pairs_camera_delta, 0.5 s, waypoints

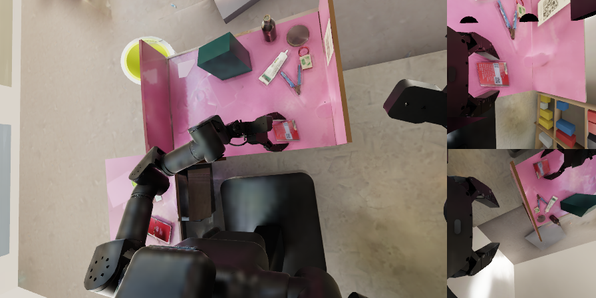R 408 -165 408, 28 -59 75, 8 -77 -64, 100. L 244 -67 808, 86 -6 50, 10 99 -5, 90. Camera 853, -35 -1 -94

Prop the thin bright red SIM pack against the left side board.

R: position x=+0 y=+0 z=+0 grip=-1 | L: position x=+6 y=-1 z=+3 rotation rx=+0.1 ry=+0.0 rz=+0.0 grip=-1
